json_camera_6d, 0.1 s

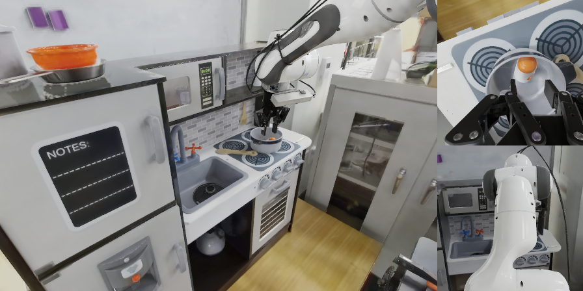R 190 -54 865, -1 84 55, -93 19 -32, 44. Camera 458, -3 -87 -49
{"arm": {"position": [0.190, -0.054, 0.865], "rotation": [0.372, 0.513, -0.774, -0.928, 0.194, -0.317], "gripper": 0.044}}

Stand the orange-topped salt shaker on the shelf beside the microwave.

{"arm": {"position": [0.193, -0.035, 0.870], "rotation": [0.377, 0.519, -0.767, -0.926, 0.195, -0.323], "gripper": 0.043}}
